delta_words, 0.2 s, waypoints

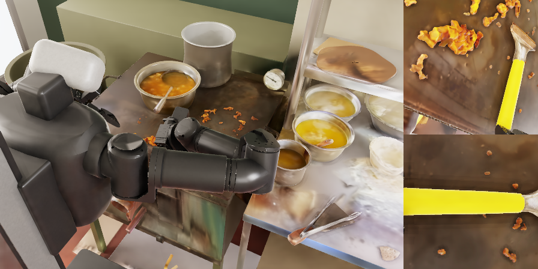R -63 978 886, 10 94 33, 95 0 -30, 47. L -288 933 997, 70 71 3, 4 0 -100, 92. Camera 1006, 1 68 74, 100 -2 0

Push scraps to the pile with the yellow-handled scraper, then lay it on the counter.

R left 1 down 8 away 2 tipaway 0 close 1 L right 0 close 1
